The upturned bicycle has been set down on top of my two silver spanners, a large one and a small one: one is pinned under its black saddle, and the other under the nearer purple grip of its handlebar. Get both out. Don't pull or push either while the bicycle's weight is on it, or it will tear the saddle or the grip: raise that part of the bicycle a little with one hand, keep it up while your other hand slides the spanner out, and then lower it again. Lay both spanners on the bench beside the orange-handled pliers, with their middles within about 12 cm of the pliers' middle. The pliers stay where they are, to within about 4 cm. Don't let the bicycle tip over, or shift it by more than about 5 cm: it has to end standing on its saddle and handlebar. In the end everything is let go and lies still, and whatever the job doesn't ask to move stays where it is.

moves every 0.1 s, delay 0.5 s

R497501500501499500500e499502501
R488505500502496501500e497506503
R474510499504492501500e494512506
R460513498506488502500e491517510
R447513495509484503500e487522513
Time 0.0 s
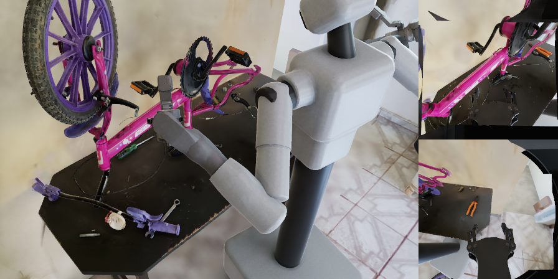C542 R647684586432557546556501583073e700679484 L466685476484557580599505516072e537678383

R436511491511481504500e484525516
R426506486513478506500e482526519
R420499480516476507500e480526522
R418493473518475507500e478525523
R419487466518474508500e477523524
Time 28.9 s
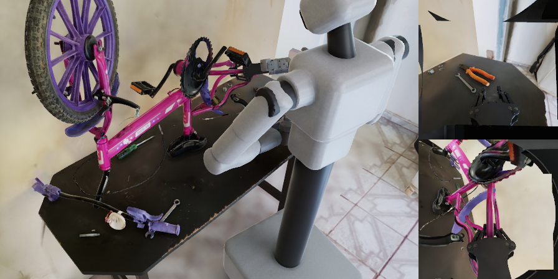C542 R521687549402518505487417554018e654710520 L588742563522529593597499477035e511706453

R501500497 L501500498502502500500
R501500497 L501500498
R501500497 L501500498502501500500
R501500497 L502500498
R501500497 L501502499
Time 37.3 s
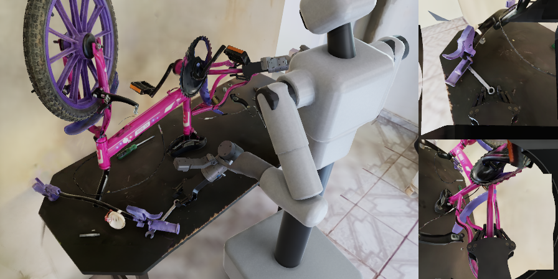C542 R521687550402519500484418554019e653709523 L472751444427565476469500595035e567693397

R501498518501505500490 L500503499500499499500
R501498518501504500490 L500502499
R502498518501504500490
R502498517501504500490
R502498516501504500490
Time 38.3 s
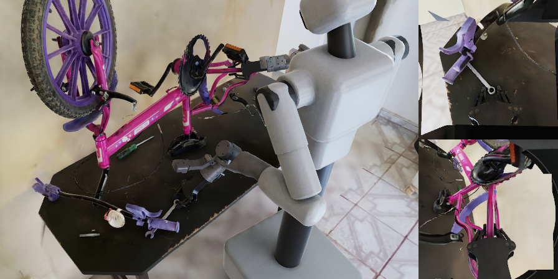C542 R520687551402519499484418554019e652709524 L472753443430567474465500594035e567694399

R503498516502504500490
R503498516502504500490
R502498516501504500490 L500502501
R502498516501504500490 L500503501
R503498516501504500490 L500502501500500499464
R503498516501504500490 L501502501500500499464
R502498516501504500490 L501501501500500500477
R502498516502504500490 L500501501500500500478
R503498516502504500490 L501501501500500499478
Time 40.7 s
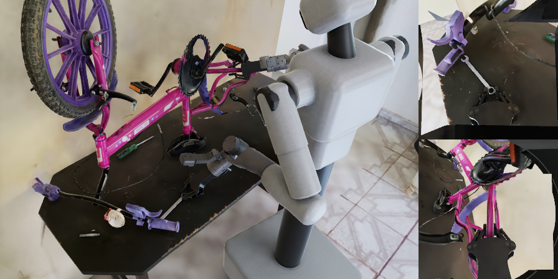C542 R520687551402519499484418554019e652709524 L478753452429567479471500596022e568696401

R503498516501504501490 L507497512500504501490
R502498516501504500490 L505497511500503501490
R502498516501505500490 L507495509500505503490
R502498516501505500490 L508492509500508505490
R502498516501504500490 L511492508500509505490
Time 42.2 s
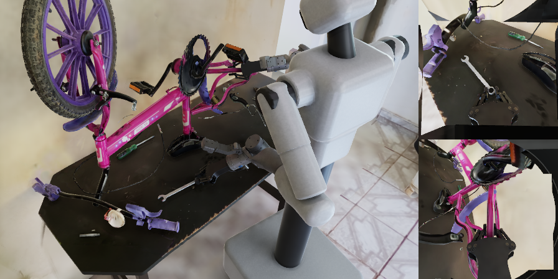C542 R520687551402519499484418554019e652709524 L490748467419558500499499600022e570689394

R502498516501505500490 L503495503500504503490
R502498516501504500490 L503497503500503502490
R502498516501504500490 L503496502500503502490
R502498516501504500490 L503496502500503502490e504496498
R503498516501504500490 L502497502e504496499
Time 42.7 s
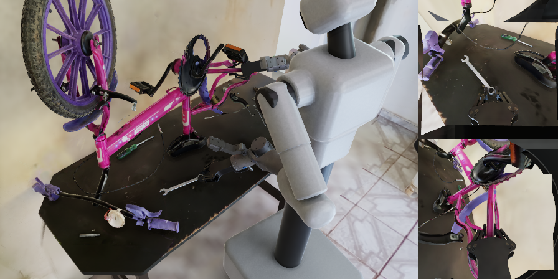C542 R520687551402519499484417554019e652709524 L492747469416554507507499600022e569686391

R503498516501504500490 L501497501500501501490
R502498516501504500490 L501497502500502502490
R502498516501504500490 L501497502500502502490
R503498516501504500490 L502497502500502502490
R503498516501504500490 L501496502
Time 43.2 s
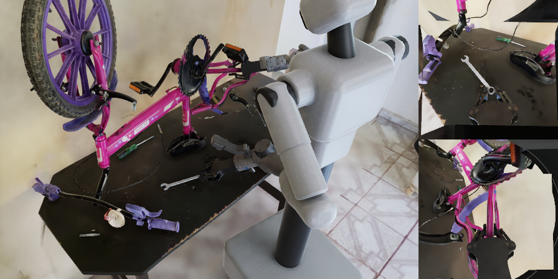C542 R520687551402519499484418554019e652709524 L494745470415552511513499599022e568684390

R502498516501504500490 L502497502500502501490
R502498516501504500490 L501497502500503502490
R503498516501505501490 L501497502500503502490
R503498516502505501490 L501497501
R502498516502504500490 L502497502500502501490
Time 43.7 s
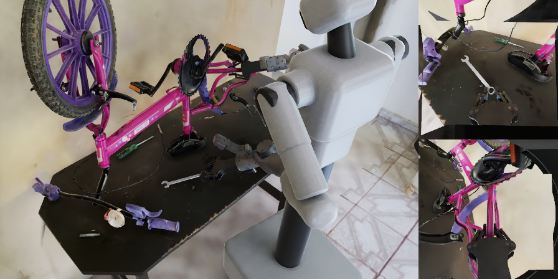C542 R520687551402519499484418554019e652709524 L495744471414550514515499599022e568683389

R502498516501504500490 L501496502
R502498516501504500490 L500497501
R502498516501504500490 L499497501
R502498516501504500490 L499498501
R502498516501504500490 L499498501
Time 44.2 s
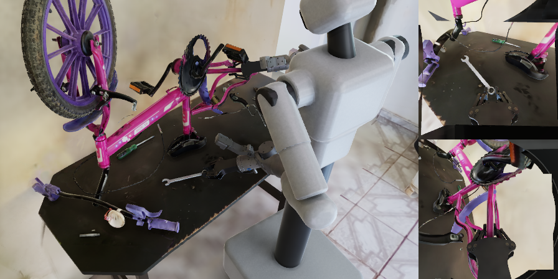C542 R520687551402518499484418554019e652709523 L496744472414549517519500598022e568682388

R503498516501504500490 L499498500
R503498516501504500490
R502498516501504500490
R502498516501505500490
R502498516501505500490
R503498515502504500490
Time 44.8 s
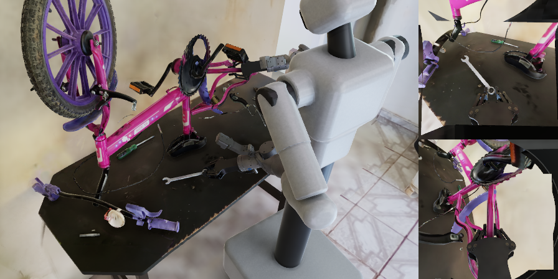C542 R520687551402519499484418554019e652709524 L496743472414548518520500598022e567681388

R504498513502504500490
R505498511502504500490
R505498511501504500490
R505498511501504501490
R505498511501504501490
R505498510501504500490
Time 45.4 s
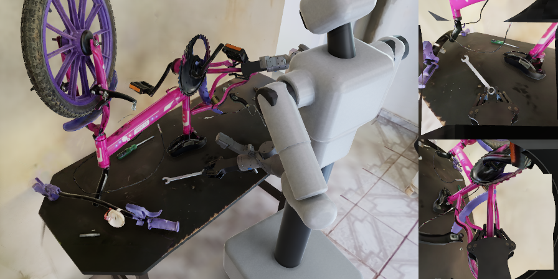C542 R520687551402519500484418554019e652709524 L496743472414548518520500598022e567681388

R504498510501504500490
R504498511501504500490
R504498511501504500490
R503498508502504500490
R502498505502504500490
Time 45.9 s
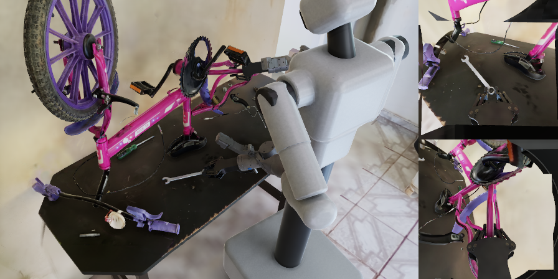C542 R521687549402518499484418554019e653709522 L496743472414548518520500598022e567681387

R501498503501504501490
R500498500
R500498500500502500533
R500498500500500500533
R500498500500500501527
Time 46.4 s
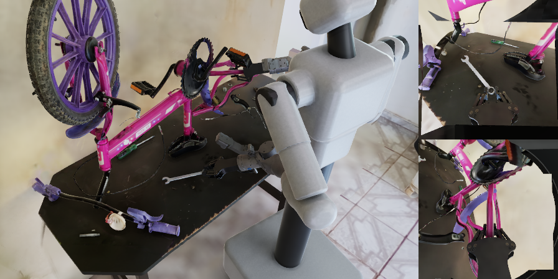C542 R522687548402519501484417554019e654709521 L496743472414548518520500598022e567681387

R500498500500500501509
hold
hold
hold
hold
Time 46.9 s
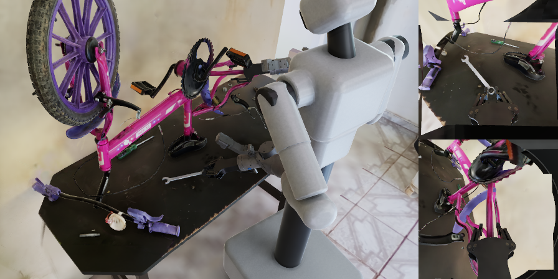C542 R522687548402519504486417554045e655710520 L496743472414548518520500598022e567681387

R505497500
R511494500
R514493500
R513494499
R512495499
R511495500
R509496500
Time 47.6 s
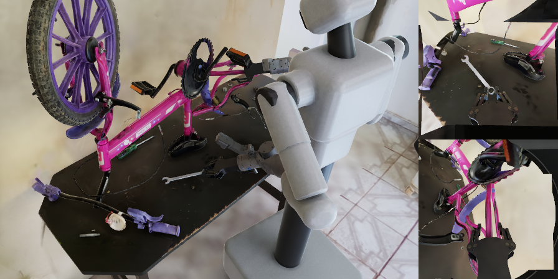C542 R523686548402518504487417554050e655709520 L496743472414548518520500598022e567681387

R516484500
R525472499
R517478500
R506493501
hold
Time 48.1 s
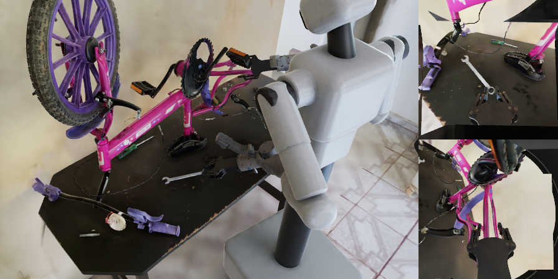C542 R529683548402518504487417554050e660709519 L496743472414548518520500598022e567681387

hold
hold
hold
hold
hold
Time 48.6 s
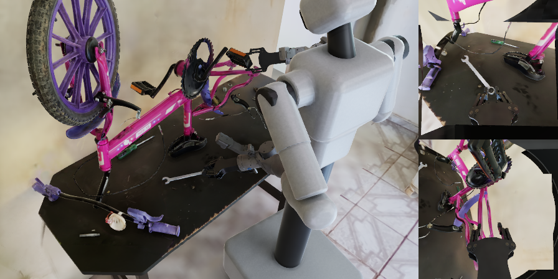C542 R535675548402518504487417554050e662708520 L496743472414548518520500598022e566681387

hold
L504499508501505501490e494498497
L517497527501518502490e477493488
L540497545501534501490e457486481
L562498550501543499490e444479479
L577500539501545496490e441476484
L576502523500539495490e447478490
L554502508499525496490e465485496
L525501501499510498490e486494499
L507500500
hold
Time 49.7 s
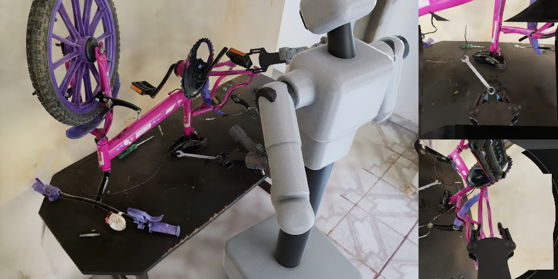C542 R535676548402518504487417554050e663708520 L514741490433546558564498576022e551676381

hold
hold
L505502505501502498490e498503502
L517506517505507496490e495512506
L533509532509513493490e491523512
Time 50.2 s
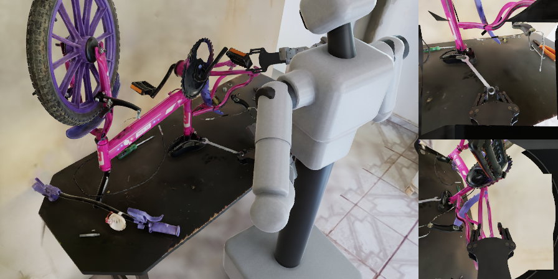C542 R535676548402518504487417554050e663708520 L531741494455548575584495554022e537671379

L547510544511519490490e488532519
L556507551514523490490e484537526
L560503551516526491490e480539532
L560500545515528492490e477536536
L555497537515528493490e475531538
L547496529513526495490e476526538
L536498520511522498490e478520534
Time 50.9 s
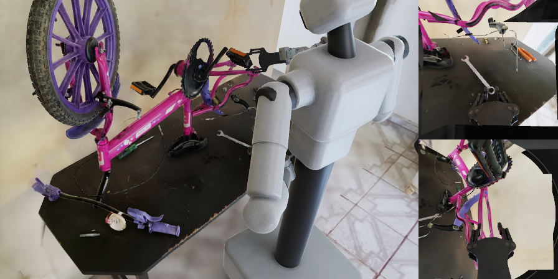C542 R535676548402518504487417554050e663708520 L547745508478542588592478533022e533680384

L524498513509516499490e483513527
L514500507505510500490e489507517
L505501503502504500490e495503508
hold
hold
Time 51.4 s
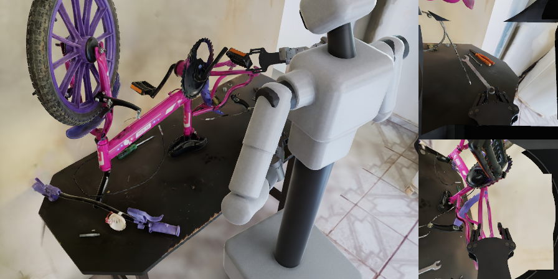C542 R535676548402518504487417554050e663708520 L576744527527518595591463480022e523695400

hold
hold
L502500505499500501490e499502504
L505502516498499502490e498508515
L511501531498498504490e496516531
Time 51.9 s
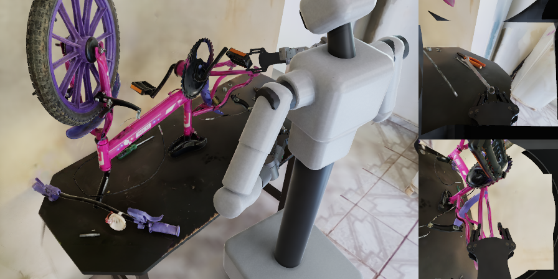C542 R535676548402518504487417554050e663708520 L581744530539511592588464467022e518699408

L517501541499498507490e495520545
L520498545500499511490e492519557
L520496544501500514490e490514563
L518493541502501517490e490508564
L513492534503501518490e491502559
L508491526504501516490e492498547
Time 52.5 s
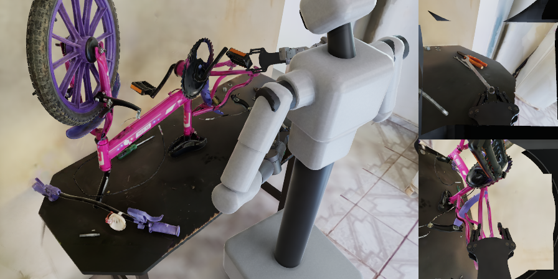C542 R535676548402518504487417554050e663708520 L583746538536517592590468471022e517702416

L505494516503501510490e495497530
L503497507502501504490e498498513
hold
hold
hold
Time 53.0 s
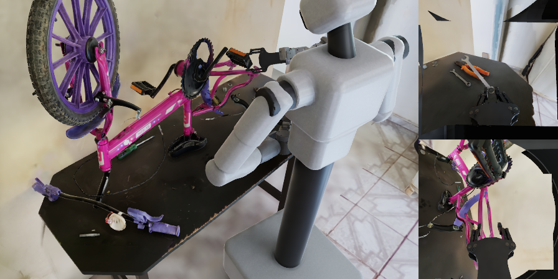C542 R535676548402518504487417554050e663708520 L590744557528525593596493472022e513707443

hold
L494501503496497501490
L488503505492495502490
L490499505494496501490
L490498506495495501490
L488501506492494501490
L487501506491494501490
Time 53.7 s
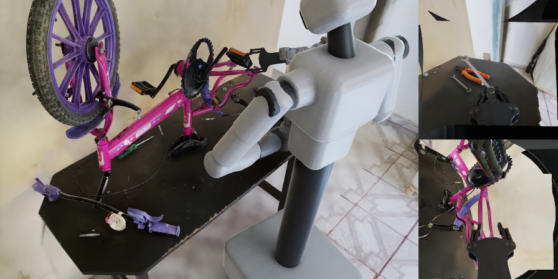C542 R535676548402518504487417554050e663708520 L590744560527526593596500472022e512706450

L491499504495497501490
L491499505495497501490
L488502505492495501490
L486500508492493501490
L492499505496496501490
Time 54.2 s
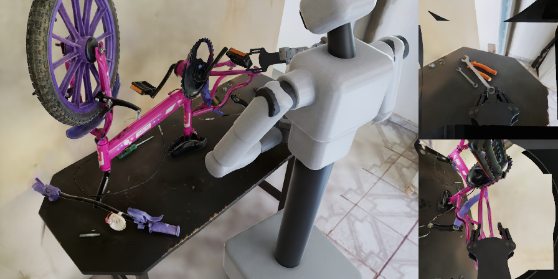C542 R535676548402518504487417554050e663708520 L585746562518540590598500481022e513707451

L492501503495496501490
L488506501491495501490
L488505503491494500490
L488506502491494500490
L487507501490494500490
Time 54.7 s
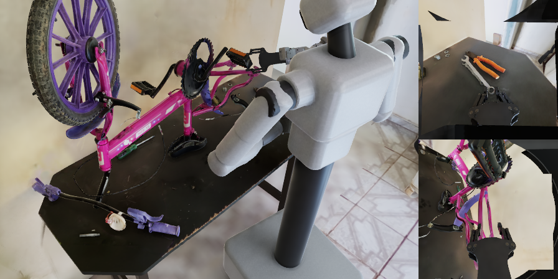C542 R535676548402518504487417554050e663708520 L579747564510551585599500489022e515708453

L490505501493496500490
L496505502
L499508500
L500505500500500500516
L501503499500500500516
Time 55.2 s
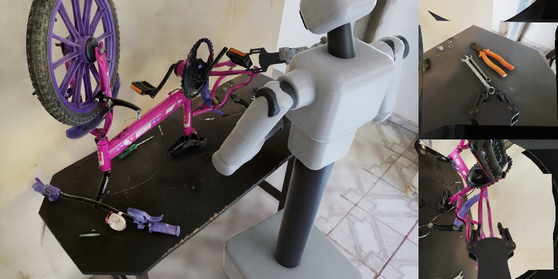C542 R535676548402518504487417554050e663708520 L574751564502564577600500498022e518709455

L501501499500500500514
L501502498
L501501499
hold
hold
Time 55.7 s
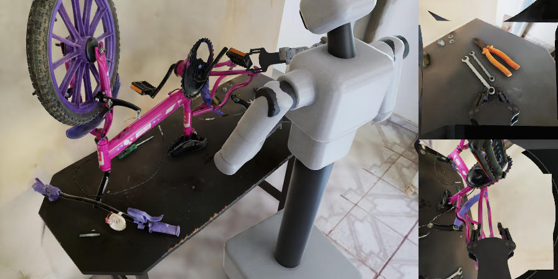C542 R535676548402518504487417554050e663708520 L572753565500567575600500500028e520709456

L501494499501501500500
L501487499502501500500
L505482499505503500500
L509481500507505499500
L515482500509508499500
L519483501511509499500
L519485500510509499500
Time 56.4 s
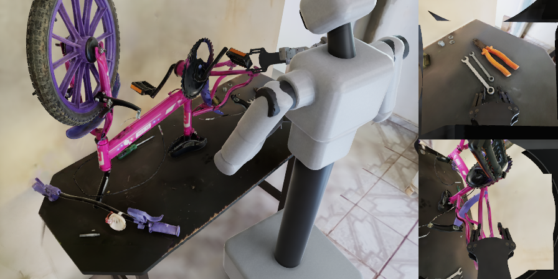C542 R535676548402518504487417554050e663708520 L572751565500566575600500500037e519709456

L518487499509509500500
L510492500505505500500
L502498500
hold
hold
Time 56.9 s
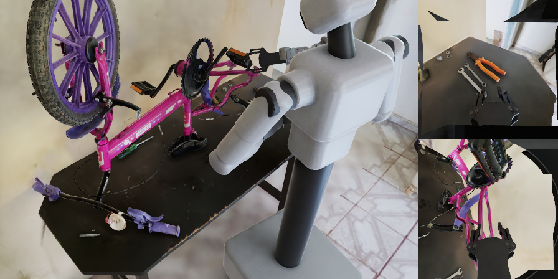C542 R535676548402518504487417554050e663708520 L580742565511554584599499488037e515708455

hold
hold
hold
hold
hold
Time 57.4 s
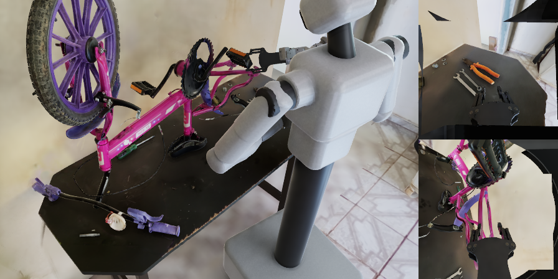C542 R535676548402518504487417554050e663708520 L583740565516549586598500482037e513707455

hold
hold
hold
hold
hold
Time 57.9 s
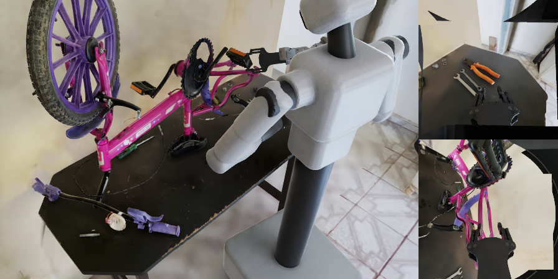C542 R535676548402518504487417554050e663708520 L583740565516549586598500482037e513707455

hold
hold
hold
hold
hold
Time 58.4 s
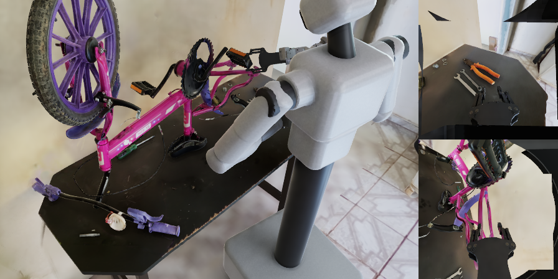C542 R535676548402518504487417554050e663708520 L583740565516549586598500482037e513707455

done
